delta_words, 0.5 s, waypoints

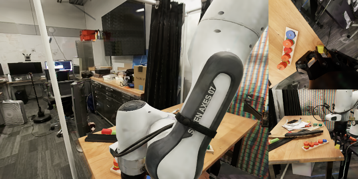R -8 461 305, 2 100 -1, -9 -1 -100, 26. Camera 512, -1 25 97, 100 2 0

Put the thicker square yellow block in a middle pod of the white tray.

R right 70 up 50 away 50 tipleft 1 close 26
